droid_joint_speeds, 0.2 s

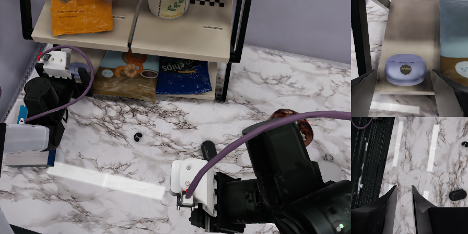R joints 36 91 100 -73 -45 -53, 209 -25 275, -19 76 -62, 98 20 -5, 21. L joints 9 120 51 59 1 0, 519 389 53, 97 14 -20, 14 -99 0, 80. Camera 156 -5 777, 38 10 -92, 25 -97 0

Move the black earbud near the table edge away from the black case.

[0.00, 0.00, 0.00, 0.00, 0.00, 0.00, 0.81, 0.00, -0.16, -0.21, 0.05, 0.00, 0.00, 0.22]
